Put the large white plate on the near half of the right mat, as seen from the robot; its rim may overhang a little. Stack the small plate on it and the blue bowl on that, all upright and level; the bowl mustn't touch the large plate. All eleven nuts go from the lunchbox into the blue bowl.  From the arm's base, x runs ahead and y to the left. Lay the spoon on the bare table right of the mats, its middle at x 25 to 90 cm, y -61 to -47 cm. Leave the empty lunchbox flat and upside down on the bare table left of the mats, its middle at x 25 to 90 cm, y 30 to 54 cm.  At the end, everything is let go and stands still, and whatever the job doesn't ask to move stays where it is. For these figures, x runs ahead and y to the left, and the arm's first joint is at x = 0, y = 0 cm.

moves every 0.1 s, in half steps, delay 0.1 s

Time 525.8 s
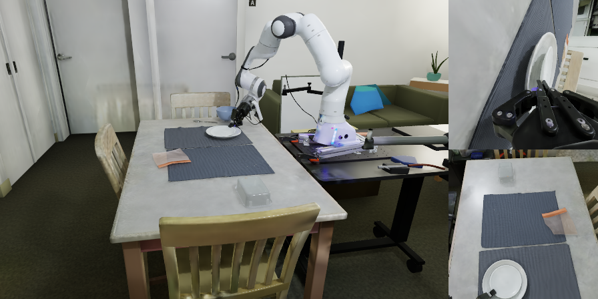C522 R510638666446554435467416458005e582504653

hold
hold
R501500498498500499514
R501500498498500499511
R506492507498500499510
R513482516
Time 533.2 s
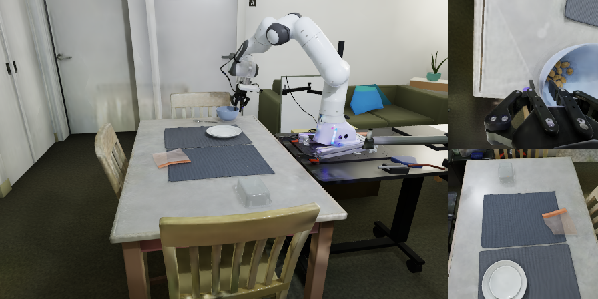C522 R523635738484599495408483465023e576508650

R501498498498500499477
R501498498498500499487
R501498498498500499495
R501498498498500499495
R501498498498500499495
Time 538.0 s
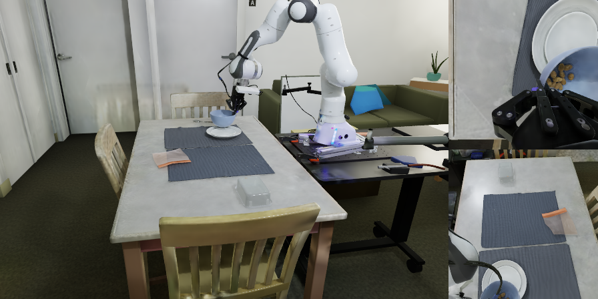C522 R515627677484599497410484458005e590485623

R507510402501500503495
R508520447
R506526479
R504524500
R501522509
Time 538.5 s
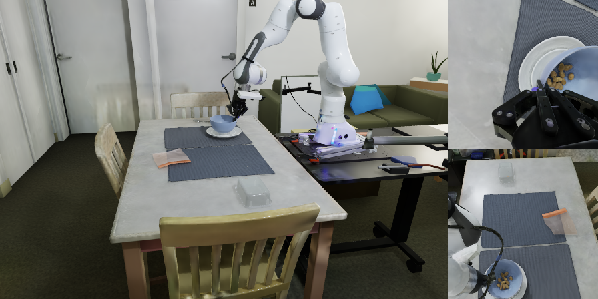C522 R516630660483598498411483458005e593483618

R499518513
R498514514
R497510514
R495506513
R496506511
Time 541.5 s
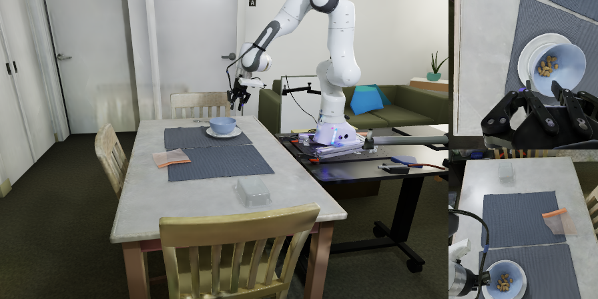C522 R517613662482598498411483458044e610476622

R504496495
R503496499
hold
hold
hold
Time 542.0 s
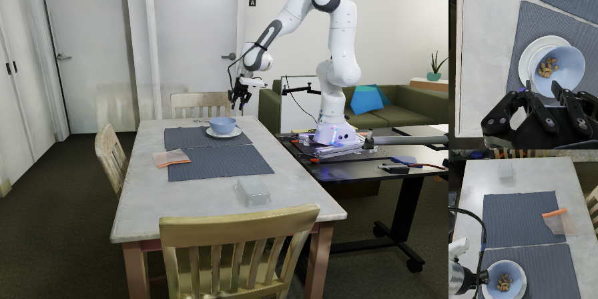C522 R518612662481598497411482458044e612476622

hold
hold
hold
hold
hold
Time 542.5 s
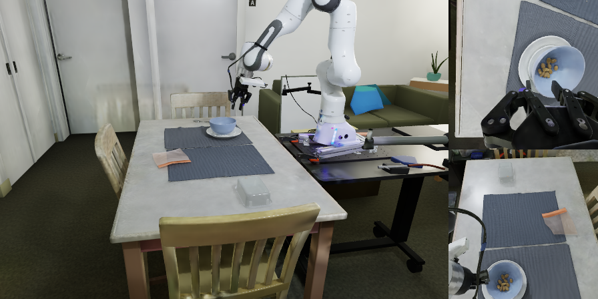C522 R518612662481598497411482458044e612476622

hold
hold
hold
hold
hold
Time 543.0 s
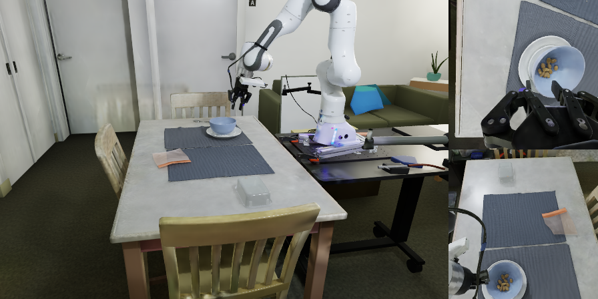C522 R518612662481598497411482458044e612476622

hold
hold
hold
hold
hold
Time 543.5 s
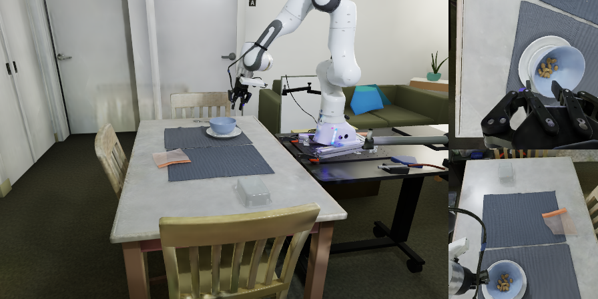C522 R518612662482598497411482458044e612476622

done
